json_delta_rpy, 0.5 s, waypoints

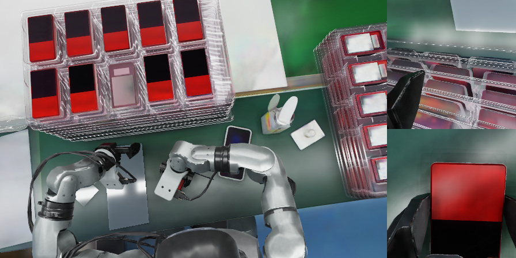R 175 61 15, -36 23 -90, 57 82 -1, 59. L 287 180 79, 39 -33 -86, 15 95 -29, 80. Camera 168 6 864, 17 -3 -99, -15 -99 0

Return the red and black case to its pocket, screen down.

{"right": {"position": {"x": 2.2, "y": -9.5, "z": 44.5}, "rotation": {"roll": 18.3, "pitch": -8.5, "yaw": -4.3}, "grip": 0.22}, "left": {"position": {"x": -0.1, "y": -0.2, "z": -0.1}, "rotation": {"roll": -0.1, "pitch": 0.0, "yaw": -0.1}, "grip": 0.98}}
